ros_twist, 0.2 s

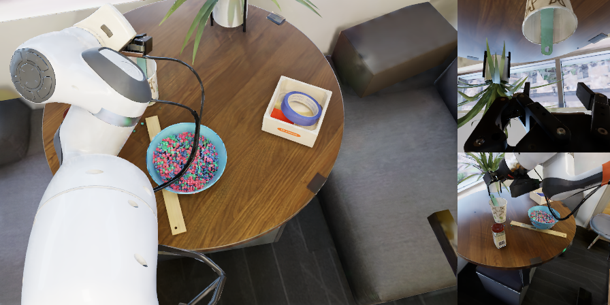R 809 171 211, 79 -10 -60, 14 99 2, 70. Camera 238 -47 791, 46 0 -89, 1 -100 0

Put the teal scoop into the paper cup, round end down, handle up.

twist: {linear: {x: -0.002, y: -0.001, z: 0.001}, angular: {x: -0.01, y: 0.03, z: -0.01}}
gripper: {position: 0.070}
